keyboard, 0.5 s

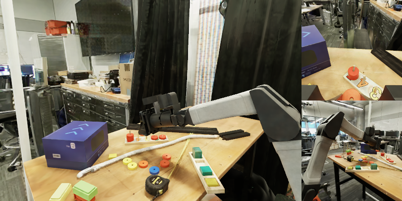R -41 303 677, -70 31 64, 68 0 74, 32. Camera 393, -1 23 97, 100 2 0

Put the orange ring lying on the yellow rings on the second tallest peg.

> d2 f2 w25 e2 x13
